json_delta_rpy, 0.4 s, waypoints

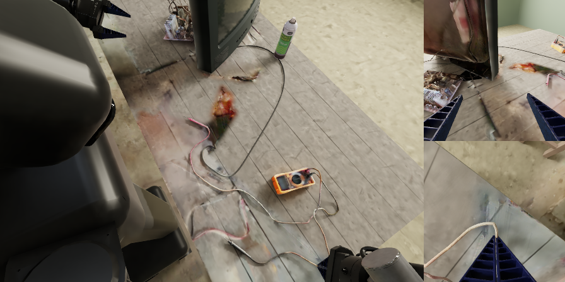R 399 -472 21, 3 -5 -100, -80 -60 1, 3. L 242 517 238, 84 -46 -29, -48 -88 0, 103. Camera 171 -216 712, 21 35 -91, 86 -51 0

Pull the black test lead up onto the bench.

{"right": {"position": {"x": 1.3, "y": 0.0, "z": 0.5}, "grip": 0.29}}
